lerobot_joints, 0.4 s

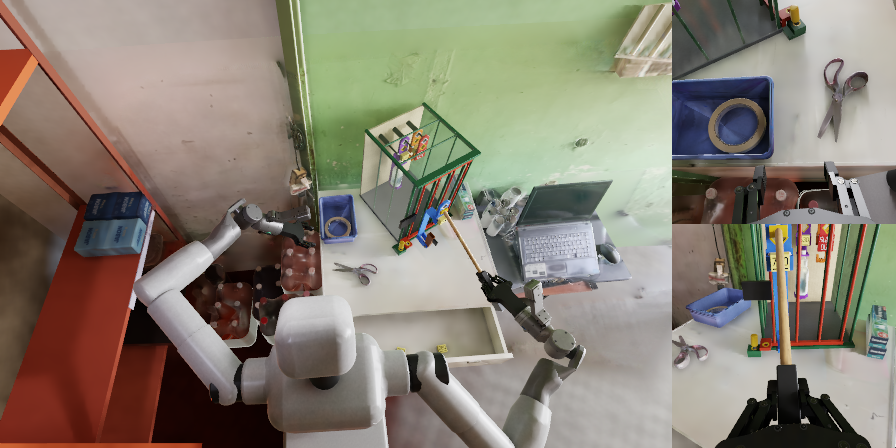R joints -59 39 69 -99 57 6 68, 282 -494 203, 85 49 -16, 50 -86 2, 18. L joints -109 41 117 -84 -73 16 -48, 491 46 146, 8 -73 -68, -100 -8 -3, 57. Camera -133 -25 1241, 52 -1 -85, -5 -100 -1
{"right_j1.pos": -59.2, "right_j2.pos": 38.9, "right_j3.pos": 69.4, "right_j4.pos": -98.9, "right_j5.pos": 56.9, "right_j6.pos": 6.5, "right_j7.pos": 68.4, "right_grip.pos": 25, "left_j1.pos": -108.7, "left_j2.pos": 40.6, "left_j3.pos": 117.1, "left_j4.pos": -83.8, "left_j5.pos": -73.4, "left_j6.pos": 16.5, "left_j7.pos": -48.2, "left_grip.pos": 79}

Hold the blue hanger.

{"right_j1.pos": -64.9, "right_j2.pos": 39.1, "right_j3.pos": 71.3, "right_j4.pos": -97.2, "right_j5.pos": 60.6, "right_j6.pos": 3.2, "right_j7.pos": 71.3, "right_grip.pos": 0, "left_j1.pos": -108.4, "left_j2.pos": 42.1, "left_j3.pos": 117.3, "left_j4.pos": -84.4, "left_j5.pos": -73.0, "left_j6.pos": 14.6, "left_j7.pos": -49.7, "left_grip.pos": 79}
